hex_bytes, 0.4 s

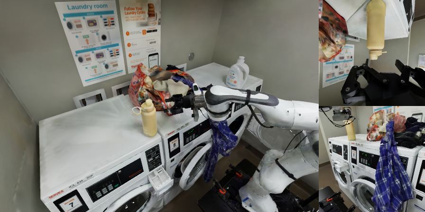R 27 493 667, -95 29 12, -12 2 -99, 88. Camera 752, 0 60 80, 100 0 0

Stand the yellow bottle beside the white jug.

7FE7F47FB8037F7807006
